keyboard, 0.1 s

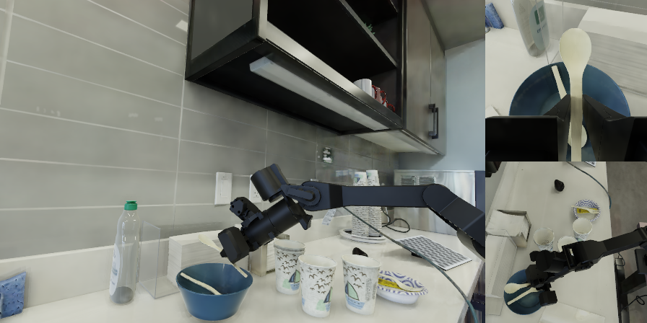R -27 169 554, -71 60 37, 46 0 89, 9. Camera 295, 0 -8 100, 100 -6 0

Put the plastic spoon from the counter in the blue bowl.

> f1 x5
